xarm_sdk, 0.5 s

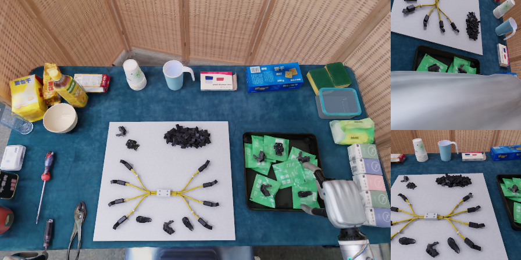R 314 -322 202, 39 59 -71, 87 2 50, 100, tips -29 63 140, -36 153 138, -48 81 99, -53 75 77, -67 75 62. L 126 448 34, 37 -8 -93, -2 100 -10, 15, tips -2 93 114, 16 110 143, 21 86 90, 34 80 75, 51 84 68. Camera 222 -29 840, 37 1 -93, 1 -100 0
right.set_servo_cartesian([313.9, -321.6, 201.9, 144.8, -30.1, 111.0])
right.set_gripper_position(850)
right.move_thumb(-29.3, 62.9, 139.7)
right.move_index(-35.8, 152.6, 138.4)
right.move_middle(-48.0, 80.8, 98.7)
right.move_ring(-53.2, 75.3, 77.3)
right.move_little(-67.2, 75.3, 62.1)
left.set_servo_cartesian([125.8, 448.2, 33.8, -174.0, 21.4, -176.7])
left.set_gripper_position(128)
left.move_thumb(-2.3, 92.5, 114.4)
left.move_index(15.8, 110.2, 143.3)
left.move_middle(21.0, 85.7, 90.0)
left.move_ring(34.0, 79.6, 75.2)
left.move_little(50.9, 83.6, 68.4)

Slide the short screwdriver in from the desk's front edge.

left.set_servo_cartesian([125.8, 448.2, 10.9, -174.0, 21.9, -177.2])
left.set_gripper_position(175)
